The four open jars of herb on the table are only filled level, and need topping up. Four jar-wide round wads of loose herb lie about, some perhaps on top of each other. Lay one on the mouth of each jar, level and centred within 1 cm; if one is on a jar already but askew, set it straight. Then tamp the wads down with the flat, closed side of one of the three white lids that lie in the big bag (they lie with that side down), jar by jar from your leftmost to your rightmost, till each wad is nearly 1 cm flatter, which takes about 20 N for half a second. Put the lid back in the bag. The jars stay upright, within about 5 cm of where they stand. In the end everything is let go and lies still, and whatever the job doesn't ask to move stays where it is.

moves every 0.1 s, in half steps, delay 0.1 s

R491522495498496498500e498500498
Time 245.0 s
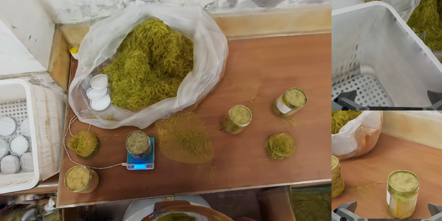C567 R636660304452555569582501557102e625632177 L363663289541556572588497452101e386641166

R466578480493486493500e495498491
R435638458489474491500e490496485
R409662438487468494500e488494480
R406644432488468497500e488494480
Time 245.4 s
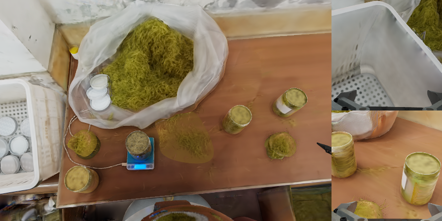C567 R628678299447560560575499566102e624632176 L363663289541556572588497452101e386641166

R430594449494478499500e494496487
R467540476498490502500e497498494
R491510493
hold
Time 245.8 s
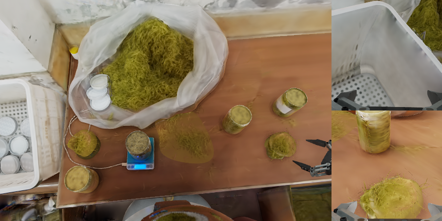C567 R617694290441563551566502575102e623632174 L363663289541556572588497452101e386641166

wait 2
R484520516
R469540534
R459548541
R470532527
